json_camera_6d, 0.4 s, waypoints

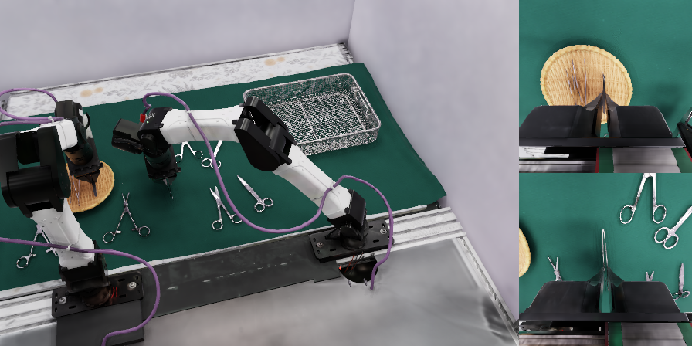R -243 17 1221, -8 23 97, 96 -23 14, 7. L -444 10 1231, -14 27 95, 94 -26 22, 7. Camera 1008, 0 -62 -78
{"right": {"position": [-0.243, 0.017, 1.221], "rotation": [-0.259, -0.944, 0.206, 0.963, -0.234, 0.137], "gripper": 0.007}, "left": {"position": [-0.444, 0.010, 1.231], "rotation": [-0.308, -0.927, 0.215, 0.941, -0.263, 0.215], "gripper": 0.007}}

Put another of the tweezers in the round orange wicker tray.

{"right": {"position": [-0.234, 0.030, 1.236], "rotation": [-0.280, -0.937, 0.207, 0.959, -0.266, 0.095], "gripper": 0.000}, "left": {"position": [-0.444, 0.009, 1.232], "rotation": [-0.304, -0.929, 0.211, 0.942, -0.260, 0.212], "gripper": 0.022}}
